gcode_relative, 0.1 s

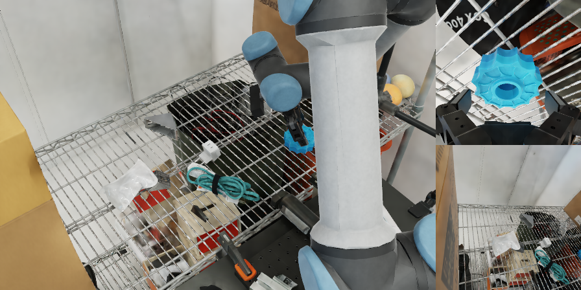R 473 -247 49, -29 -34 -90, 75 -66 1, 85. Camera -61 483 897, 53 -45 -72, -65 -76 0

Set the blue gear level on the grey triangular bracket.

G91 G1 X0.0 Y0.0 Z-3.2 A0.0 B0.0 C0.0 S84.6
